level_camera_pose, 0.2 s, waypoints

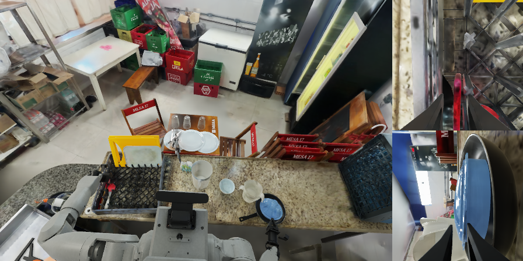R 596 1377 308, 29 10 95, -2 99 -10, 17. L -680 1357 603, -5 94 34, 100 4 3, 27. Camera 1439, 2 77 64, 100 -3 0
R649844327529510595498599490017 L330839401495594534600504503027

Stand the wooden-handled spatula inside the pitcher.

R649845327529511595497599490018 L330841401495594533600504503000
